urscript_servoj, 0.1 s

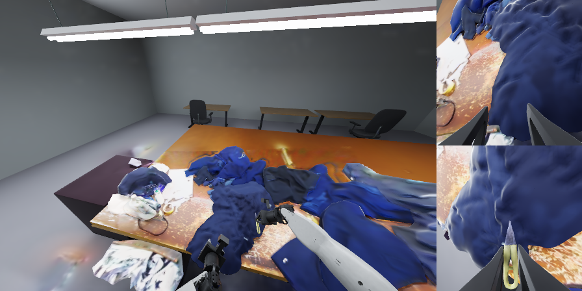R joints -13 -39 32 89 -81 -54 -13, 564 -189 174, 28 50 -82, 15 -87 -47, 16. L joints -2 36 -52 -115 27 41 -47, 426 82 209, 81 -1 -58, -33 -83 -45, 46. Torso joints -102. Base. Camera 150 59 943, 86 0 -51, 0 -100 1
servoj([-0.2265, -0.6770, 0.5499, 1.5478, -1.4123, -0.9421, -0.2313]) # right
rq_move(209) # right
servoj([-0.0307, 0.6363, -0.9051, -2.0010, 0.4636, 0.7096, -0.8144]) # left
rq_move(126) # left
set_torso([-0.102])
set_base([0.000, 0.000, 0.0000])

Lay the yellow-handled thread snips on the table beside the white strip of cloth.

servoj([-0.2025, -0.6312, 0.5643, 1.5947, -1.6371, -0.8779, -0.4621]) # right
rq_move(255) # right
servoj([-0.0237, 0.6270, -0.9256, -1.9867, 0.3794, 0.7097, -0.7955]) # left
rq_move(128) # left
set_base([0.000, 0.000, 0.0004])
